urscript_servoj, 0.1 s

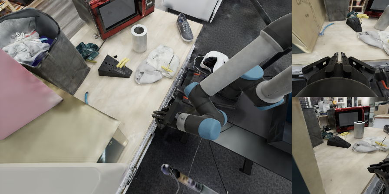R joints -125 -73 123 -172 -130 46, 344 443 91, 76 -4 -65, -6 -100 -1, 12. Camera 290 653 798, 19 -35 -92, -88 -47 0
servoj([-2.1902, -1.2816, 2.1494, -3.0027, -2.2640, 0.8032])
rq_move(218)

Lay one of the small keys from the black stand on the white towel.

servoj([-2.3185, -1.3296, 2.1761, -3.0958, -2.2361, 0.6781])
rq_move(210)
